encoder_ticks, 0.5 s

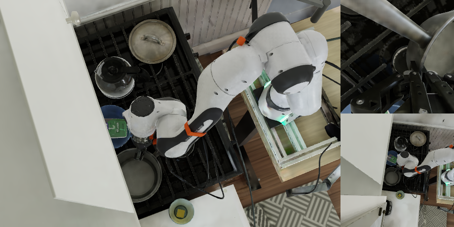R joints -15 11 12 -131 18 149 19, 566 5 113, 15 20 -97, 56 79 25, 6. Camera 559 264 1640, -9 -23 -97, -93 37 0
1883,2176,2187,561,2255,3741,2261,6

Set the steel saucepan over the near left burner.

1868,2081,2183,512,2279,3689,2234,0
